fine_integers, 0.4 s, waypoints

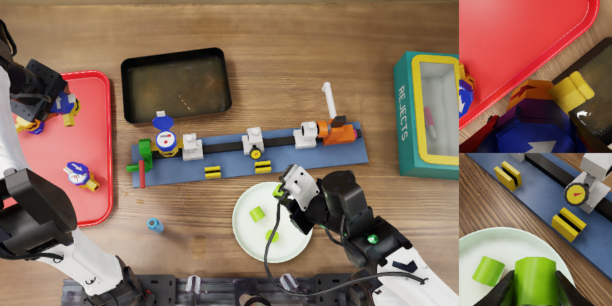R 199 -82 91, 46 58 -67, 78 -63 -2, 28. L 368 378 200, 19 -11 -98, 86 -47 22, 46. Camera 24 35 906, 31 0 -95, -1 -100 0
19852,-8168,9145,-23350,-11017,-10254,2764,36778,37773,20045,25345,15019,1676,4561

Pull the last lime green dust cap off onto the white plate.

17514,-9618,6645,-22270,-13005,-9346,1674,35430,43130,16738,26676,15209,643,3324
